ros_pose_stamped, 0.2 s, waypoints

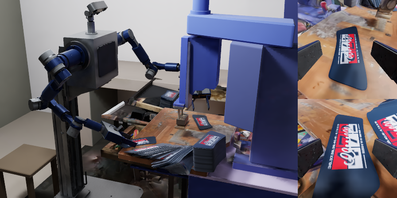R 302 -178 16, 66 54 -52, 65 -76 3, 86. L 573 281 71, 35 -77 -52, -91 -41 -1, 85. Camera 949 -1676 846, -32 88 -34, 94 34 0
right_pose: {position: {x: 0.3017, y: -0.1781, z: 0.0161}, orientation: {x: -0.816, y: -0.307, z: -0.464, w: 0.157}}
right_gripper: {position: 0.0858}
left_pose: {position: {x: 0.5726, y: 0.2810, z: 0.0708}, orientation: {x: 0.731, y: -0.477, z: 0.412, w: 0.261}}
left_gripper: {position: 0.0855}

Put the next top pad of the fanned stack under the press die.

right_pose: {position: {x: 0.3017, y: -0.1781, z: 0.0152}, orientation: {x: -0.816, y: -0.306, z: -0.464, w: 0.158}}
right_gripper: {position: 0.0803}
left_pose: {position: {x: 0.5718, y: 0.2783, z: 0.0681}, orientation: {x: 0.733, y: -0.478, z: 0.407, w: 0.262}}
left_gripper: {position: 0.0860}
